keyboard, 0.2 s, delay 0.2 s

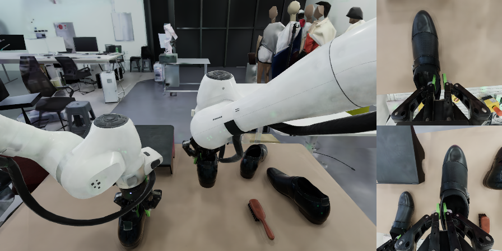R 32 452 615, -14 96 25, 99 13 5, 7. L -140 520 447, 6 98 17, 100 -6 2, 16. Camera 591, 0 45 89, 100 1 0

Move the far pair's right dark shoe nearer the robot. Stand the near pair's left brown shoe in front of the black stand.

R> a2 f23 x6 L> z20
